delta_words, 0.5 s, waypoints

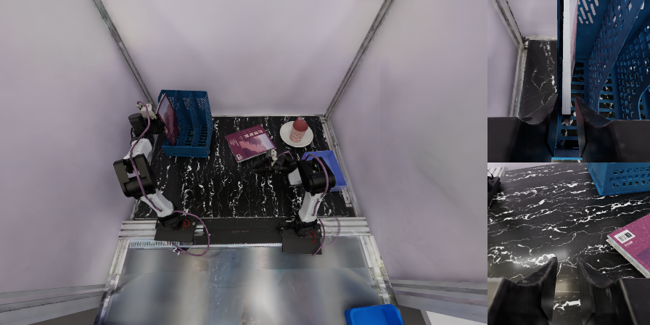R 63 875 467, -99 4 12, 13 7 99, 23. L -445 776 691, 3 35 94, 100 -7 -1, 20. Camera 975, 1 86 50, 100 -1 0

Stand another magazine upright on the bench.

R left 18 down 5 away 11 tipnear 21 cw 11 tipleft 2 close 1 L right 7 up 9 near 67 tipnear 2 cw 1 open 1
